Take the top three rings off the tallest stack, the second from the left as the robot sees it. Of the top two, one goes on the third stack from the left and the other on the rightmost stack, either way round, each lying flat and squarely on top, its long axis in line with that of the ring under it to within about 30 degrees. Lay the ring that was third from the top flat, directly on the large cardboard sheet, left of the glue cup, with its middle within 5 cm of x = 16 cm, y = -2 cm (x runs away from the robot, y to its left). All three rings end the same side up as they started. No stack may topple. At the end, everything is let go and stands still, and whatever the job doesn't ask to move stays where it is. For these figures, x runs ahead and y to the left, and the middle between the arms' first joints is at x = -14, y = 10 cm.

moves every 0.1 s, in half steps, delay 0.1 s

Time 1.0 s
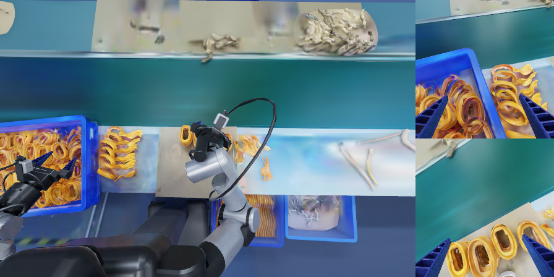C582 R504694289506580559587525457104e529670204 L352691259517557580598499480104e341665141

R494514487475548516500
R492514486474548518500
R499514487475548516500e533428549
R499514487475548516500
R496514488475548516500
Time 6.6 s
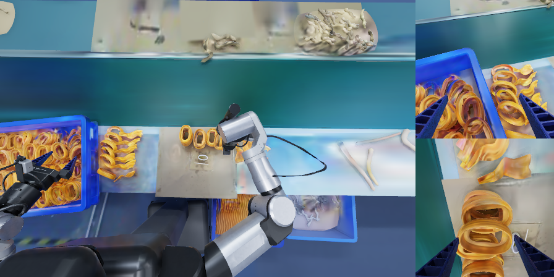C582 R521717277500600500497500400080e545639217 L352691259517557580598499480104e341665141

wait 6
R482504502500510500524
R465508502500524500524
R466522500499516502513
R480532501500506500500
R494530500
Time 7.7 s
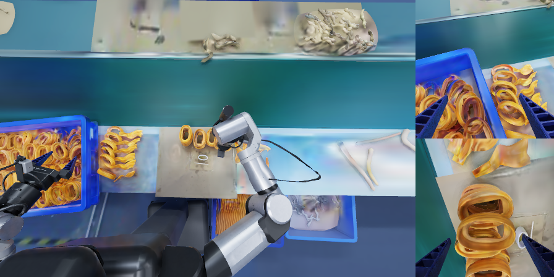C582 R516720278500600501487501401103e544641217 L352691259517557580598499480104e341665141

R497524497
R500512500500500500477
R498506499499500502477
R498502499499500502487
R498502499500502500493
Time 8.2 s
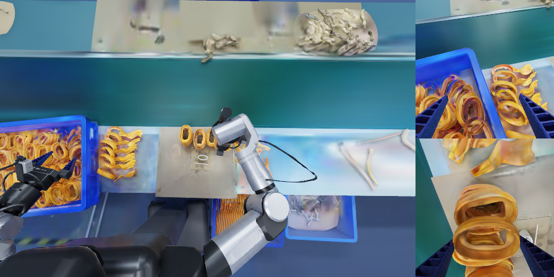C582 R516723278500600501486501401089e543643218 L352691259517557580598499480104e341665141

R498502499500502500493
R498502499500500500493
R498486499
R498470499
R501464503
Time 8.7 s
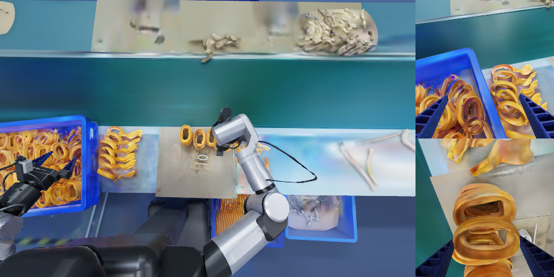C582 R516722277500600500486500401089e543643218 L352691259517557580598499480104e341665141

R500468504
R499482502
R499492502
R499496502
R501496503
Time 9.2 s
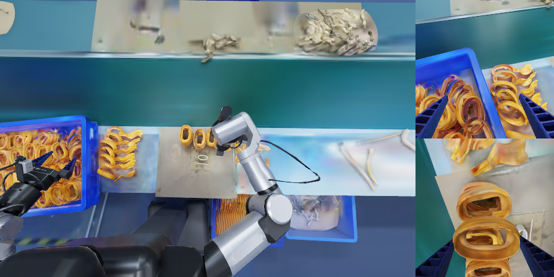C582 R515718277500600500486500401089e544640217 L352691259517557580598499480104e341665141

R501496503
R501496503
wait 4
R515500499500490500490
R531500497500482500490
R537508497500480500490
R534518495498480499490
R523524496498488499490
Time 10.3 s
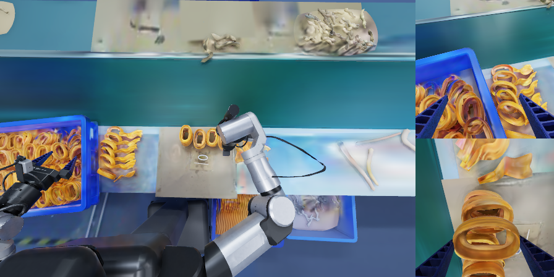C582 R521718277500600501499501400088e545639217 L352691259517557580598499480104e341665141

R512528496
R504524495
R501518496
R501512498500498500516
R499510497500498500516
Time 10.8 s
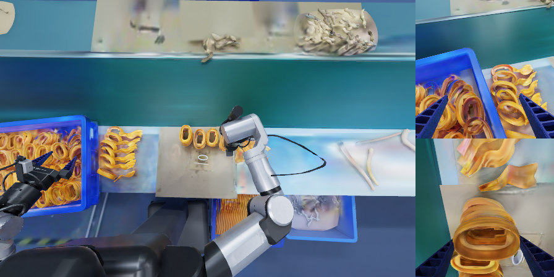C582 R523722277500600500502500400090e545640216 L352691259517557580598499480104e341665141

R499506497500500500512
R499506497
R499504497
R499504497
hold
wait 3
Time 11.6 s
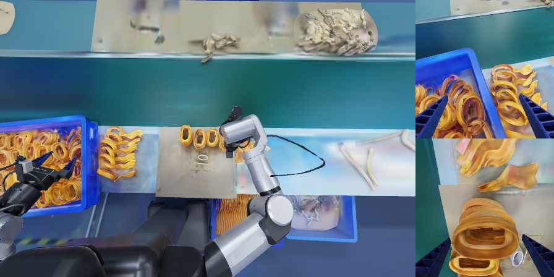C582 R523723277500600500502500400103e545641216 L352691259517557580598499480104e341665141

R500476500
R498450499
R465446508500504500500
R427460512502506501500
R404482511502508501500
R402496511500510500500
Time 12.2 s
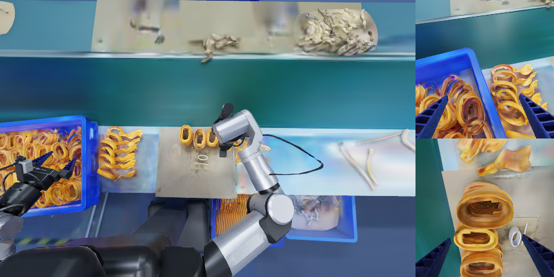C582 R514715278500600500497500400103e544639219 L352691259517557580598499480104e341665141

R411500510500506500500
R426498509500506500500
R447498506
R459498506500504500500
R482498504
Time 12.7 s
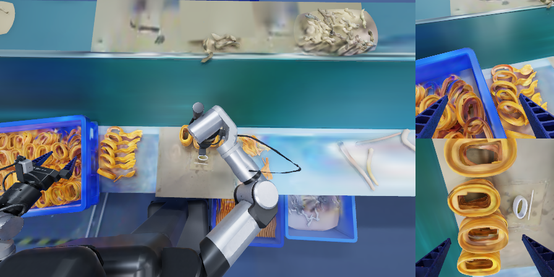C582 R495715279500600500491500400103e536643226 L352691259517557580598499480104e341665141

R495498502e500490504
Re506488502
R503496503
hold
hold
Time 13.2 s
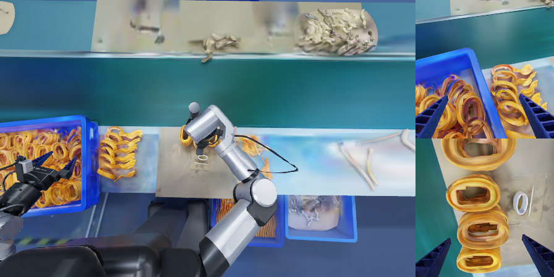C582 R493715280500600500490500400103e535643227 L352691259517557580598499480104e341665141

R489508507502498501500
R479518511
R481532506
R493536502500498500500
R499532497
R499524497
